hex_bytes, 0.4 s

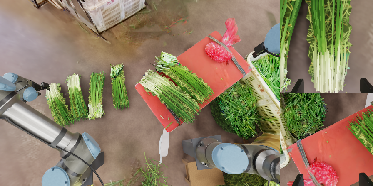R 517 617 326, -1 100 0, -99 -1 -17, 87. L -754 1120 297, 0 100 -1, -88 -1 -47, 88. Camera 1329, -2 97 25, 100 2 0

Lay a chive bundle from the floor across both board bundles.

7FF8017FC8008008000107E281FA858057FC809000
